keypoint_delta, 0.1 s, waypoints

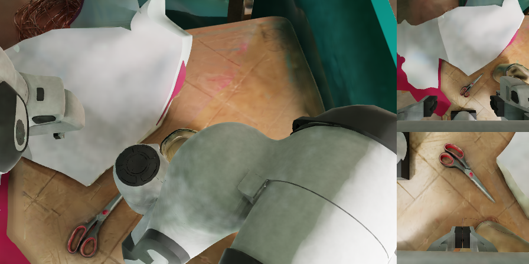R -91 950 218, 0 100 1, -17 -1 99, 1. L -284 735 287, -1 100 -1, 99 1 13, 78. Camera 1053, 0 93 37, 100 0 0

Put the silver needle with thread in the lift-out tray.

R506481512498499504505499495
